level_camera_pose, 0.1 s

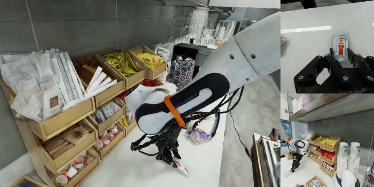R 174 529 429, 56 81 -17, -49 16 -85, 39. Camera 557, 2 47 88, 100 -5 0
R543632357556581483451516415039

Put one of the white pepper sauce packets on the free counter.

R544632357556581483451516414000
